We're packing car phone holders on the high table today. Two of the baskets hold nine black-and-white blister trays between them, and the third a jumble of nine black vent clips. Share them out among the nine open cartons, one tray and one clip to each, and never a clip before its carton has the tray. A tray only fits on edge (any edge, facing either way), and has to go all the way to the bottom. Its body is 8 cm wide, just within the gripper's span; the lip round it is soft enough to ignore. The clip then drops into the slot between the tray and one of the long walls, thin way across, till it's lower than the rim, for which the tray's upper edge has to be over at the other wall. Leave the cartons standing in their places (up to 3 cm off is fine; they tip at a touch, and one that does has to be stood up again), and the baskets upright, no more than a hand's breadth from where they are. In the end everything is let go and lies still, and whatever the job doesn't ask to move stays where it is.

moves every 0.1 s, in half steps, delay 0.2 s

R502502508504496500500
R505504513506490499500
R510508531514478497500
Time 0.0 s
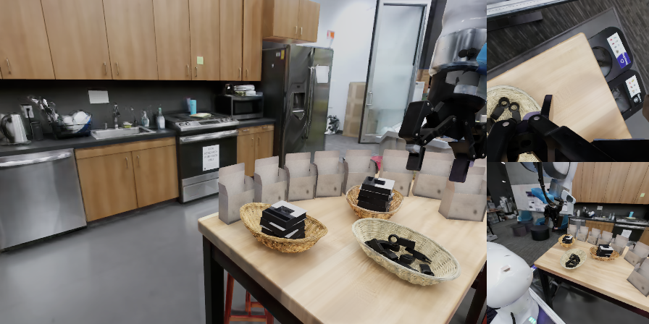C518 R576540347478594473405473482088e643474258

R516512546520468496500
R519518565528456494500
R521520577534446491500
R524520587536438487500
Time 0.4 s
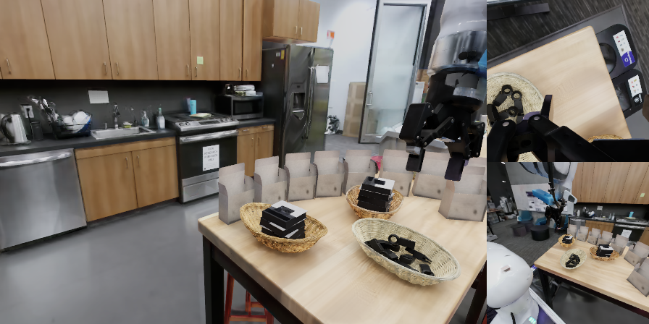C518 R578542353484597480409477466088e643474259

R524520591535432486500
R525520593534430482500
R526520595533430480500
R524522596531428477500
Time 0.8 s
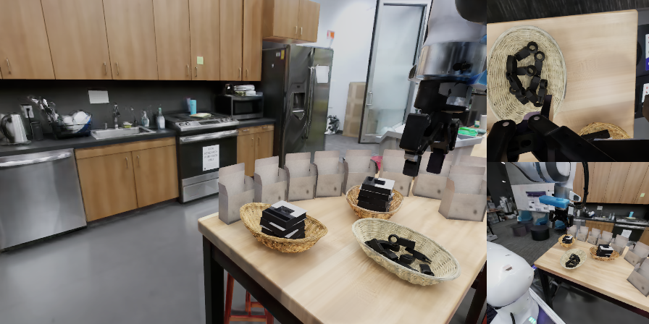C518 R582545364494600493421491439088e642472263

R524522596528428476500
R525524593526428472500
R525524593524430469500
R525524593521430466500
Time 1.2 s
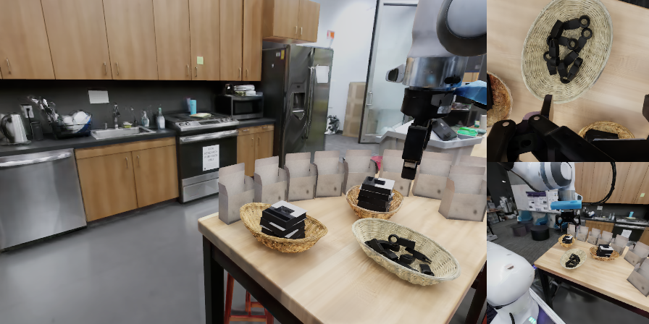C518 R586548378507599509447511416088e641470268

R524524591520430465500
R523522594518432461500
R523522594517432459500
R523522594513434457500
